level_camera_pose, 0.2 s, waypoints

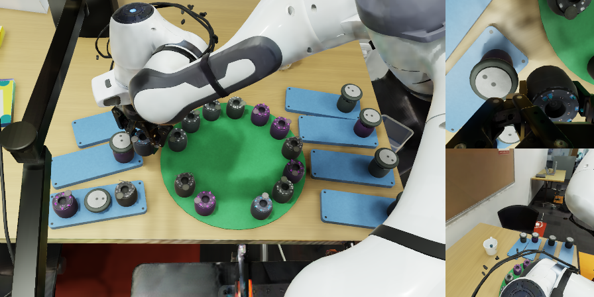R -117 766 490, -2 99 -10, 90 -3 -43, 52. Camera 877, 7 84 54, 100 -9 0
R471692372498599490590497457052

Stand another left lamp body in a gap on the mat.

R480694373497599489596500472013
